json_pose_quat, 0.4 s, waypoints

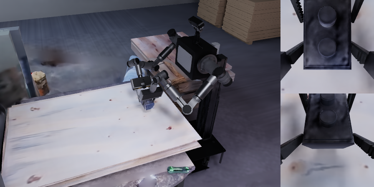R 513 62 210, 0 65 -76, 100 0 0, 92. L 513 118 213, 0 -42 -91, -100 -1 0, 71. Base. Camera 1069 1515 1328, -28 -78 -56, -94 33 0
{"right": {"position": [0.513, 0.062, 0.210], "rotation": [0.245, -0.661, -0.665, -0.245], "gripper": 0.092}, "left": {"position": [0.513, 0.118, 0.213], "rotation": [0.150, 0.694, -0.688, 0.151], "gripper": 0.071}, "base": [0.000, 0.000, 0.000]}

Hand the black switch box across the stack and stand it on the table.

{"right": {"rotation": [0.246, -0.662, -0.665, -0.244]}, "left": {"position": [0.512, 0.105, 0.213], "rotation": [0.151, 0.693, -0.688, 0.151], "gripper": 0.030}}
